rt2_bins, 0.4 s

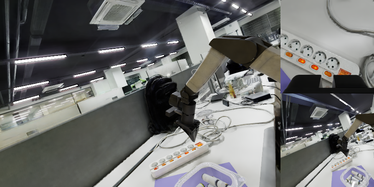R 481 -89 91, 49 -8 -87, -18 -98 -1, 0. Camera 107 489 429, 72 -69 -5, -66 -65 -38

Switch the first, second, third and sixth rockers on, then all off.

0 133 124 117 128 130 126 255
